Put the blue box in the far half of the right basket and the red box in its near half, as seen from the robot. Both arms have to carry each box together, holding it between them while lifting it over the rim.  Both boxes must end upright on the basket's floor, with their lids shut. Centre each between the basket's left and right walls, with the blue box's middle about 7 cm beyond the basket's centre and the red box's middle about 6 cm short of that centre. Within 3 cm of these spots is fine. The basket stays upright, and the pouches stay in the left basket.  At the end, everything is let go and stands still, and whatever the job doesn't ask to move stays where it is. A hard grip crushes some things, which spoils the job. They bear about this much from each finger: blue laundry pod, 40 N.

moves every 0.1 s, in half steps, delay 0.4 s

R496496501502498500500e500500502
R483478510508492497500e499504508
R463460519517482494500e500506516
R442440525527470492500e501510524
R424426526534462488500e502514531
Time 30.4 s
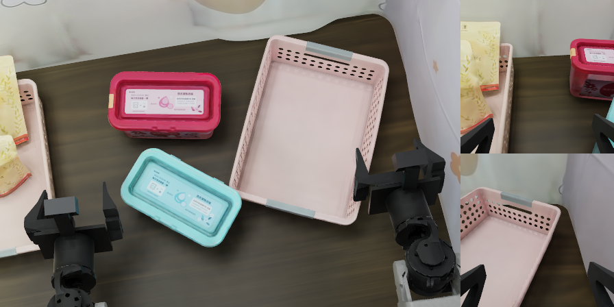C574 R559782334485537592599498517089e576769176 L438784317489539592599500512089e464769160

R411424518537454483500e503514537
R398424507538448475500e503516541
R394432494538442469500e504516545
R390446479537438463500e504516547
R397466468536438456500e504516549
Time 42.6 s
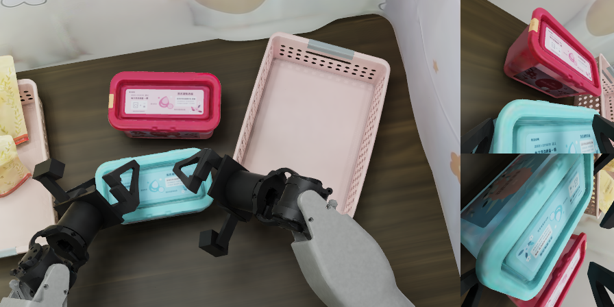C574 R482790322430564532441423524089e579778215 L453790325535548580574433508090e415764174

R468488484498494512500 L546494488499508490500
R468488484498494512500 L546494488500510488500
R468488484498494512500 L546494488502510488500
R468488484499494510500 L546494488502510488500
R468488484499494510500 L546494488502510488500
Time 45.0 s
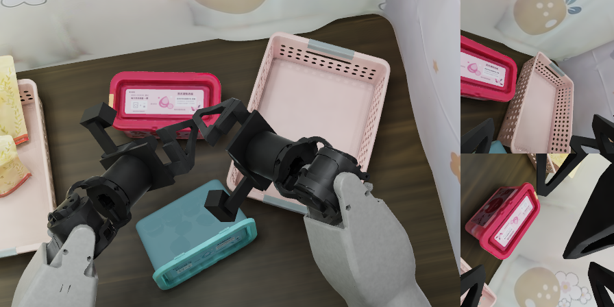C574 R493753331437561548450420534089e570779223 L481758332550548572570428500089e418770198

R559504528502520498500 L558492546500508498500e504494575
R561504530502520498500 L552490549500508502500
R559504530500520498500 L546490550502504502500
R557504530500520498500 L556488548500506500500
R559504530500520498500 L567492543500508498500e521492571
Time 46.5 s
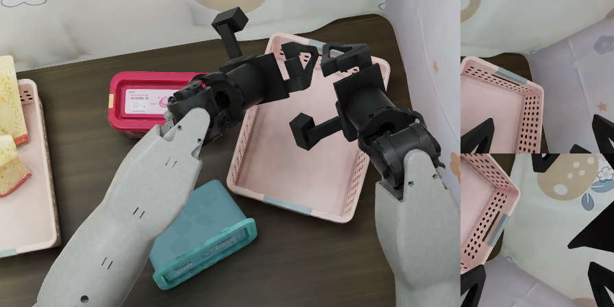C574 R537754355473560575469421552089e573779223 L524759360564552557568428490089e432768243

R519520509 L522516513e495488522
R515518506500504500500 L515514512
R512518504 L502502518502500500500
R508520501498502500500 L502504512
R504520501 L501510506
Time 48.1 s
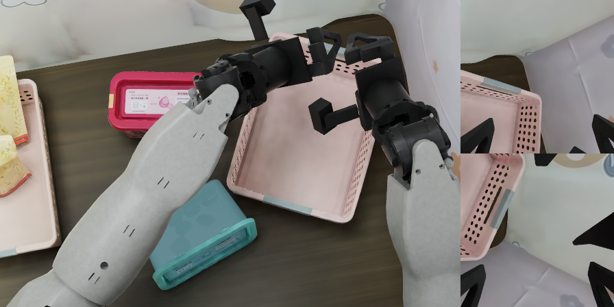C574 R546761361480560578473420554089e574779223 L531764367565552555568428488089e434765252

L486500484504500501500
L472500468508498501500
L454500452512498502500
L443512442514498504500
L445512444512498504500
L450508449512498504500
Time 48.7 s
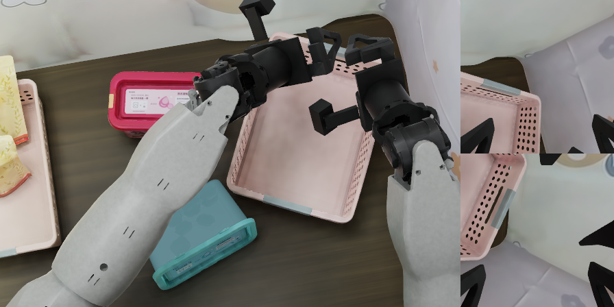C574 R546761360480560578473421554089e574779223 L531763366565550557568428486089e433765251

L455504456510498503500
L463502461510498503500
L470504468508500503500
L482504482
L486502486502500500500
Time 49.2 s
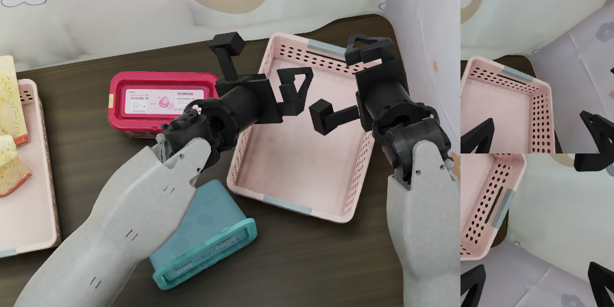C574 R546761360480560578473421554089e574779223 L519764354563545563570432479089e420766238

L486500486504498501500
L486500484
L486504484502500502500
L488502486504500503500
L487500488
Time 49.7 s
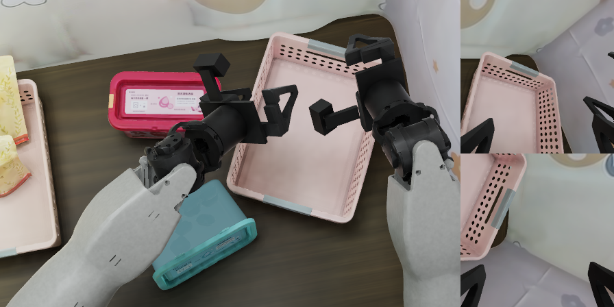C574 R546761360480560578473421554089e574779223 L514764349562543566571434476089e413765231

L488500486502498500500
L491502491
L495502495
hold
hold
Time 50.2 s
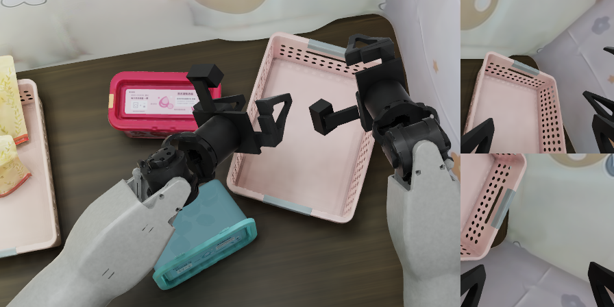C574 R546761360480560578473421554089e574779223 L511764345561541567572435474089e410764227

hold
Le498500498
L496500499e499500494
L494502499502498498500e499502490
L492504497e500504484
L491508495502496498500e501504478
L487508494502496498500e501506474
L485508492504494497500e502506470
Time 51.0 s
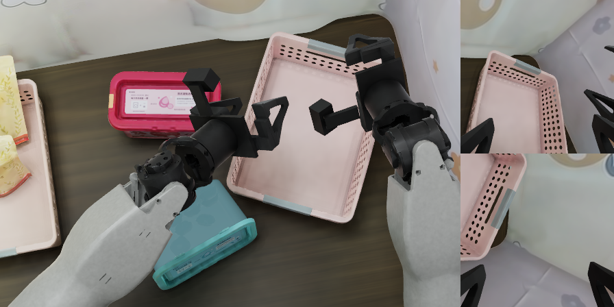C574 R546761360480560578473421554089e574779223 L510764345561541568572435475089e410765225

L481510491504494497500e503508464
L479514489504494497500e503508460
L476514487504492497500e504508458
L474516486504490497500e504508454
L472516484506492497500e505506450
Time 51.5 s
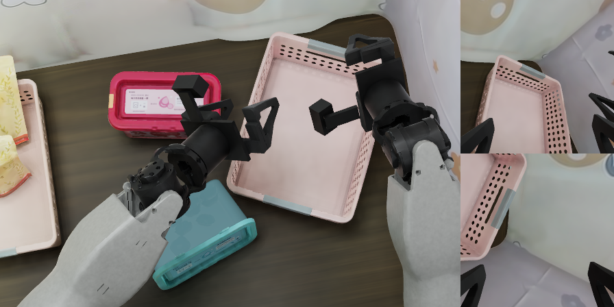C574 R546761360480560578473421554089e574779223 L506765344558537573572435475089e410766219

L470518482506492497500e505506448
L466518479506490497500e505504444
L467520477506490499500e506504442
L463522475508490499500e506502440
L461520473508490501500e506500436
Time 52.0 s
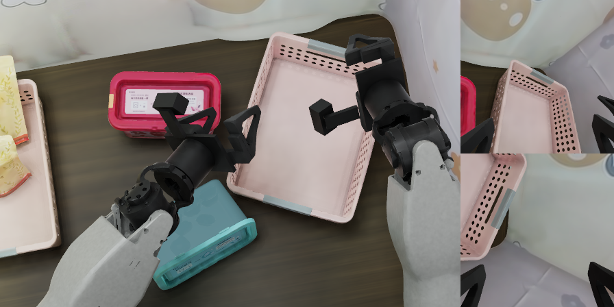C574 R546761360480560578473421554089e574779223 L499767342553531578572435477089e411767210

L460522468508490501500e507498434
L460522464508492501500e507496434
L461522462508492503500e507492432
L459522460507490505500e507490432
L461520459507492505500e507488432
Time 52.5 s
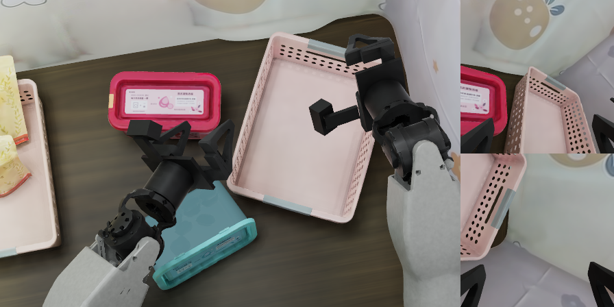C574 R546761360480560578473421554089e574779223 L489771338546525585574437478089e412767196

L461518457509494505500e507486432
L460518454509494507500e507484432
L462520451507494507500e507480432
L464518449507494507500e507478432
L467518447509496509500e507476434
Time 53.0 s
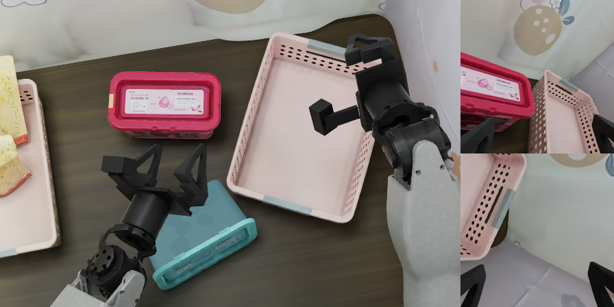C574 R546761360480560578473421554089e574779223 L477775329538518591579443478089e413765179

L467516447509498511500e504474436
L469516447507498511500e504472438
L471512446507498511500e506472440
L475512446507500511500e506470442
L477512446505502511500e505470446
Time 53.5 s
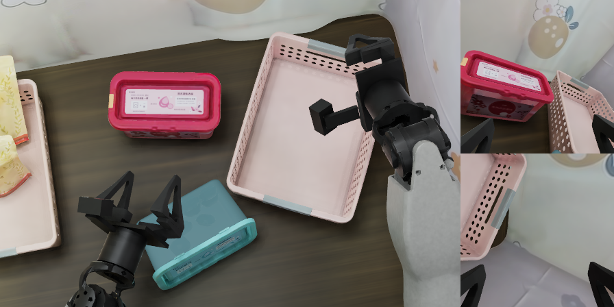C574 R546761360480560578473421554089e574779223 L468777319533513594584451477089e415760166

L479512447504502513500e505468448
L481508449504502513500e504468452
L485508450505502511500e504468454
L488508452505504511500e504470458
L488506454503504510500e503470462
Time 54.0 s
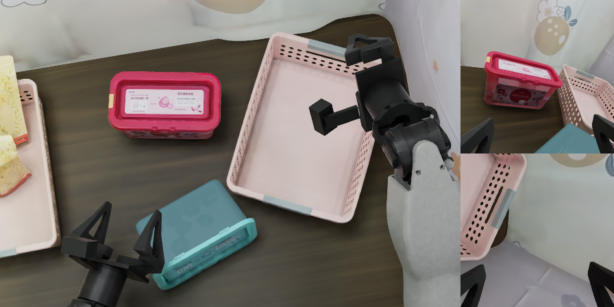C574 R546761360480560578473421554089e574779223 L460780306531509595589463474089e415753151

L489506458503504510500e503472464
L491504460503504508500e502474468
L495504463503504508500e504476472
L494504467501504508500e503478474
L496504471501504506500e503480478
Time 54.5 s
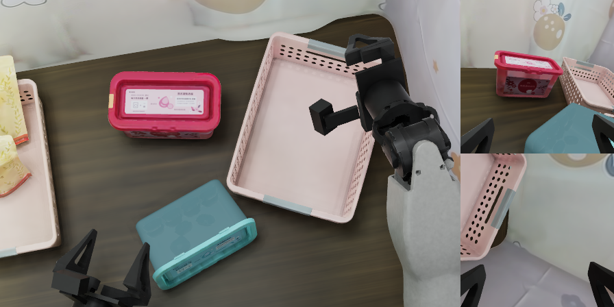C574 R546761360480560578473421554089e574779223 L456781296533509594592473471089e416747142

L497502477501502504500e500484484
L498502482501502504500e502488486
L500502486e501490490
L499500492e501494494
Le500498498
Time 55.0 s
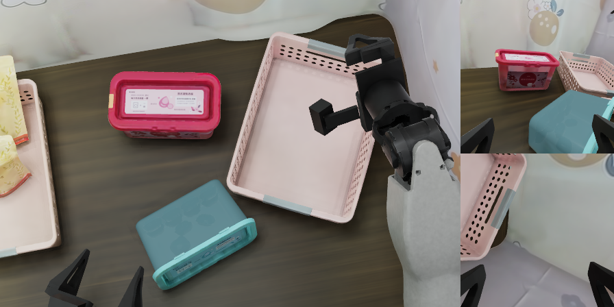C574 R546761360480560578473421554089e574779223 L455781288535509593592480467089e416741136

hold
hold
hold
hold
R488504486498496502500
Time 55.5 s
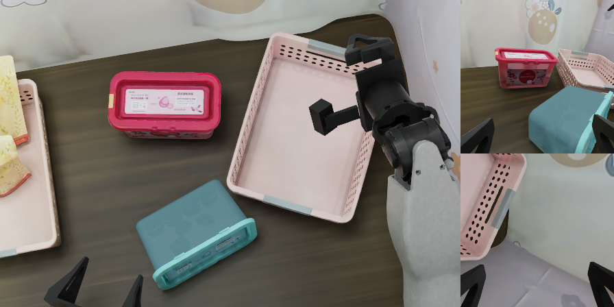C574 R546761360480560578473421554089e574779222 L455782286536509593592482466089e416739135

R475508473497490506500
R459512456495482509500
R447516445492476511500
R458514454493480507500
R460514454491482507500
R454514450491478507500
R454512452493480507500
R456516450491480507500
R453518447489478507500
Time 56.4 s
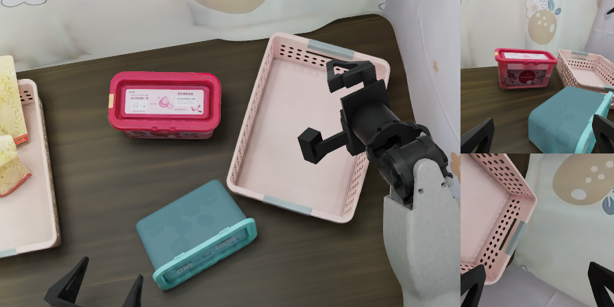C574 R536765350464562570470422555089e575779215 L455781286536509593592482466089e416739135

R454514452491478505500
R454514452489480505500
R452514449489478505500
R454512452489480505500
R452514449489480505500
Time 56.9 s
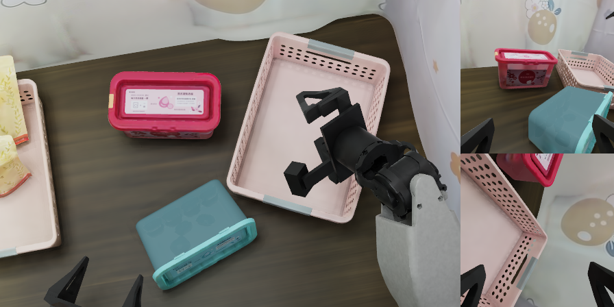C574 R525768339450564559466423554089e576778210 L455781286536509593592482466089e416739135

R456514452490480503500
R459512458492482503500
R468510468494486501500
R475508473494488501500
R479508475494490501500
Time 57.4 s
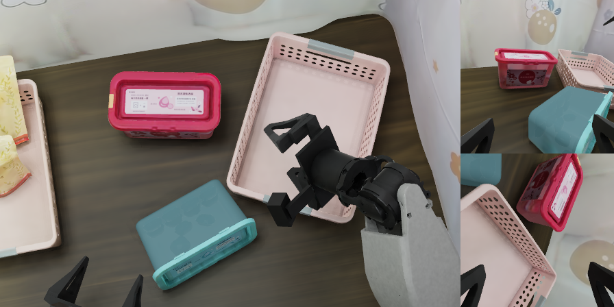C574 R513771326437566541459427555089e577778208 L455781286536509593592482466089e416739135

R482506482496492499500
R486506486496494499500
R488504486496494499500
R489504489498494500500
R487502488498494502500
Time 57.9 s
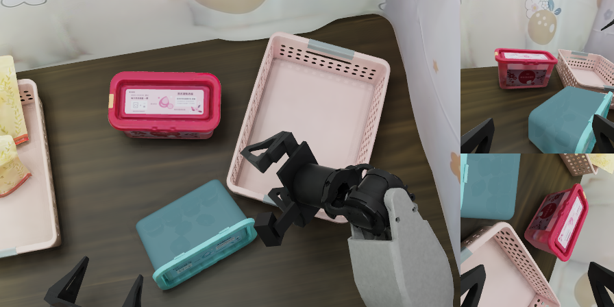C574 R507773320433567532455429554089e577778207 L455781286536509593592482466089e416739135

R487502488498494502500
R489502490
R493502493
R497502496
hold
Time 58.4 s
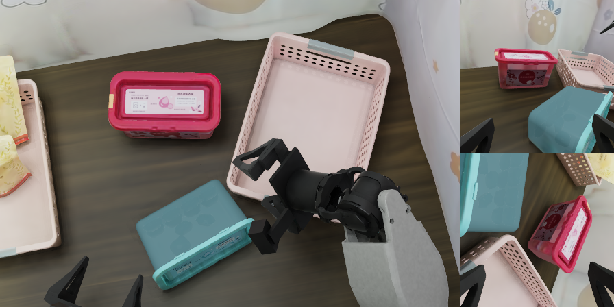C574 R504774317432568528453430554089e577778207 L455781286536509593592482466089e416739135

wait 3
R498518498
R500538500
R500554498
R503558496
R503556496
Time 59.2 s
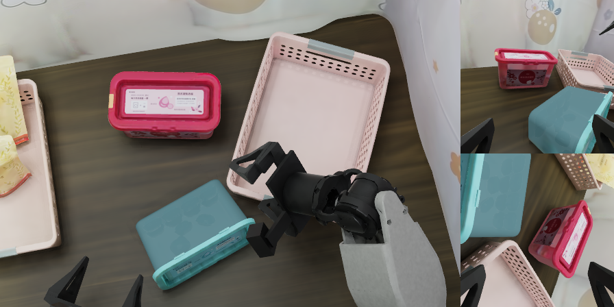C574 R503775316431567527453430553089e577778206 L455781286536509593592482466089e416739135

R502556498
R489546494
R473534492
R457516490
R453502492
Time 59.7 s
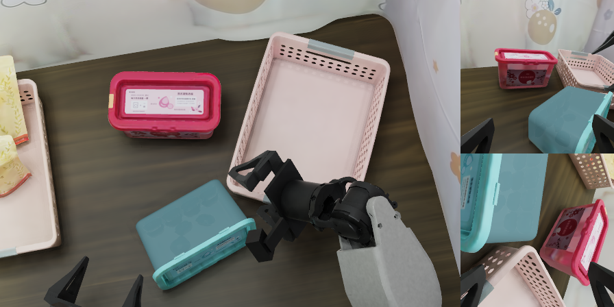C574 R503786316431567527453430553089e578777203 L455781286536509593592482466089e416739135

R462494495
R470494498
R474496499
R474498501
R472494498
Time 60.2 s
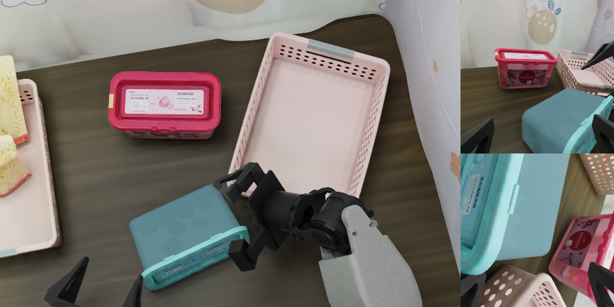C574 R496793313432568526451431553089e576777200 L455781286536509593592482466089e416739135

R482496502
R486496502
R485494504
R482494502
R480494501
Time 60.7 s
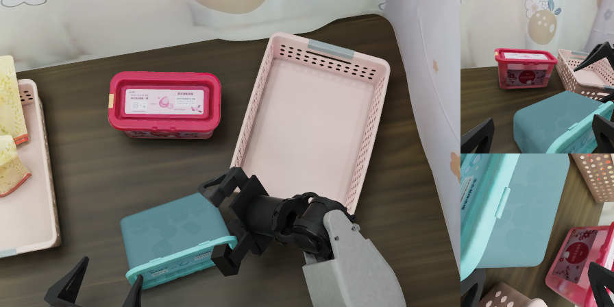C574 R491793312432568526451431553089e572777200 L455781286536509593592482466089e416739135

R486494502
R491494505
R495494505
R495494505
R497494506
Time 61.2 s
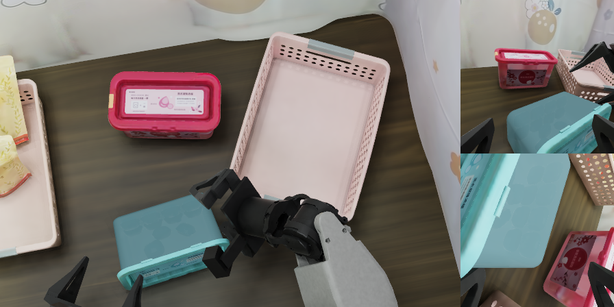C574 R487793311432568526451431553089e570777200 L455781286536509593592482466089e416739135

R497494506
R497496504
hold
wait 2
R504498503505496505500 L514510500500506500500
R508498503511494510500 L529520498498514498500
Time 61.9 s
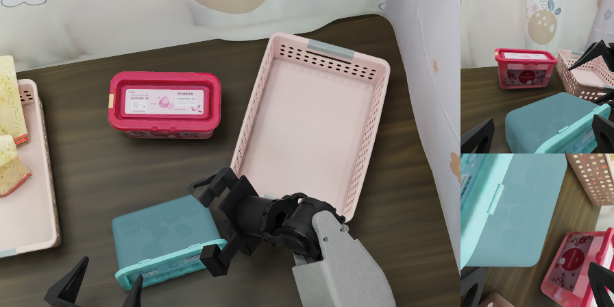C574 R487793312432568526452430553089e570777200 L455781286536509593592482466089e416740135

R512502500513494512500 L529538498498514498500
R519510496513494510500 L516546502498508498500
R511514491511494508500 L505552507
R507512491511494506500 L501552506e497520522
R507508493511496506500 L501552504e495518522
R507508493511496506500 L499550506
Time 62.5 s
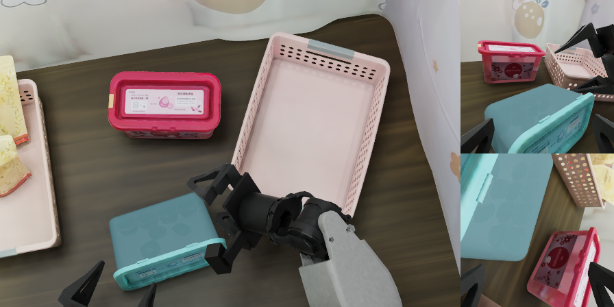C574 R487790314425558531457421544089e573777200 L460788284543509590589480459089e415741137

R507512493 L497532506
R507512493502498500500 L497522506
R507506495504498503500 L501520504
R501508492 L511516508e496510514
R499512490 L519508509e494508513
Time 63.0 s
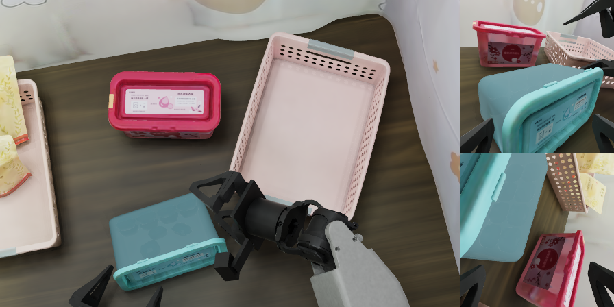C574 R487790313420550533461415535089e578776197 L461799284544510589589478459089e416745140

R497508492 L515498508
R493504491 L509496507
R490506487e506498499 L509496505
R486504484e504498497 L511496506
R484504482 L516496504
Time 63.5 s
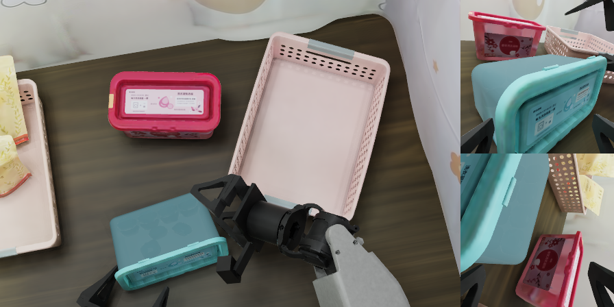C574 R487791312419548534462414533089e579776196 L463802285544510589589478459089e416747142

R483504480 L522494503e489502511
R485504480 L524494501e484500512
R485504480 L522494499502506500500
R485502480497494504500 L521494497502508500500
R485502480497494504500 L520494499502508500500
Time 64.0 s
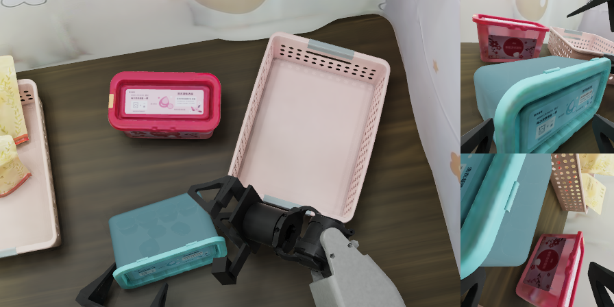C574 R486791312421549536461414533089e579776196 L462802286541510591590480462089e416747143

R485502480497494504500 L520494499502506500500
R485502480497494504500 L520494499502506498500
R485502480497494504500 L520494499502506498500
R485502480497494504500 L520494499502506498500
R485502480497494504500 L520494499502506498500
R481500487492492501500 L518484502491508493500
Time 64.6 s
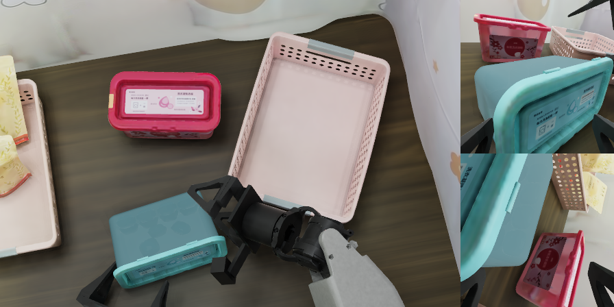C574 R486792312421550536461414533089e579776196 L463802286540510591591480462089e414746144

R476494495486488500500 L515474506481510487500
R473490503482486498500 L515466508476512485500
R470484510482486500500 L515462508476512485500
R470484514484486500500 L517460512476510485500e455484520
R468484516484486500500 L514462514476508485500e458488525
R468486516484486498500 L514464518476508485500
R466486516486488498500 L509464521476506485500
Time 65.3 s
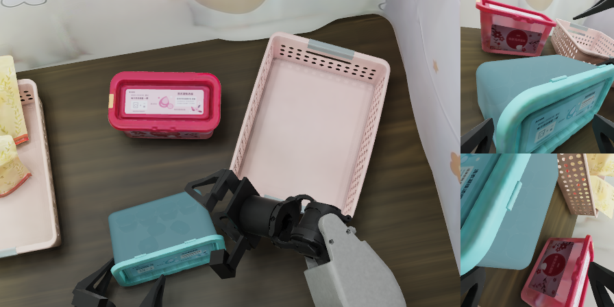C574 R485792313422556528456419539089e577777202 L461800288542521588588468465090e410745145

R466488516486488498500 L509466523476504485500
R466490516486490498500 L509468523476504485500
R471490506490492501500 L512472516487504490500
R471490502492494501500 L510476515491502491500
R474494499492492501500 L513480512487502490500
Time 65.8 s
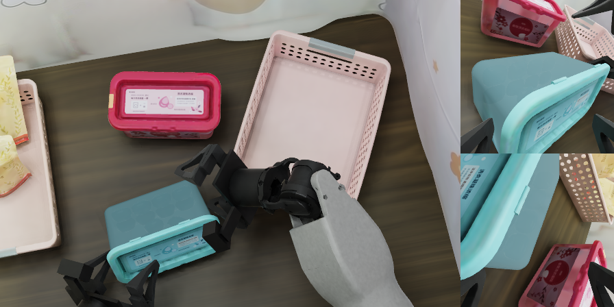C574 R482792320425565512446429546089e571779217 L460795292546539579583450476090e402743150

R472494500492492501500 L508478517487500490500
R472492500492494501500 L510478515491502491500
R474494499492494501500 L512480514491500491500e498510518
R474494499492494501500 L512480516489500490500
R474494499492494501500 L510480515489502490500
